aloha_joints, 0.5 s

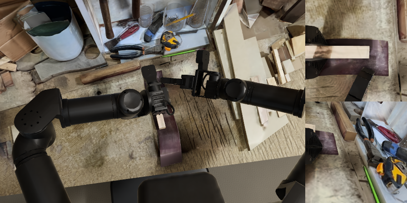R joints -81 -53 113 -103 -140 3 -6, 503 -59 16, 39 67 -63, 5 -70 -71, 0. L joints 93 154 76 -108 162 -3 76, 397 -18 30, 9 0 -100, 9 -100 1, 26. Camera 153 32 993, 26 -3 -96, -13 -99 0
[1.617, 2.694, 1.319, -1.884, 2.826, -0.054, 1.320, 0.24, -1.422, -0.926, 1.978, -1.789, -2.435, 0.054, -0.099, 0.00]

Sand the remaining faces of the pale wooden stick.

[1.607, 2.691, 1.283, -1.999, 2.845, -0.149, 1.326, 0.00, -1.421, -0.926, 1.982, -1.789, -2.437, 0.059, -0.105, 0.00]
